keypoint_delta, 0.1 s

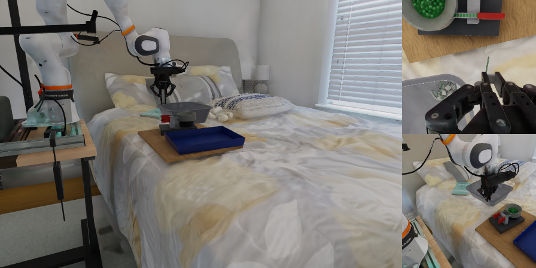R -191 180 1335, 1 100 2, -97 2 -23, 16. Camera 344, 0 25 97, 100 0 0

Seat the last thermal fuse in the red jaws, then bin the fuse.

R527503541482501499513500506
